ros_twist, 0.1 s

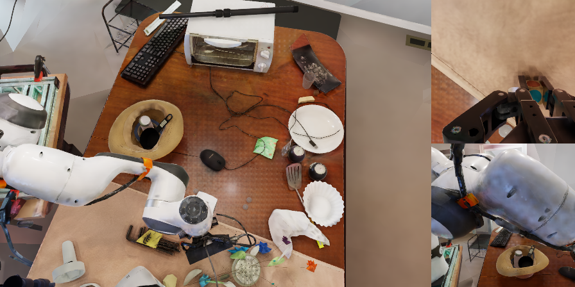R 622 -383 16, 0 1 -100, -96 -28 0, 19. Camera 660 -554 1078, 4 43 -90, 100 -8 0

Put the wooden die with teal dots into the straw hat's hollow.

twist: {linear: {x: 0.002, y: -0.005, z: 0.003}, angular: {x: -0.03, y: -0.01, z: -0.02}}
gripper: {position: 0.000}
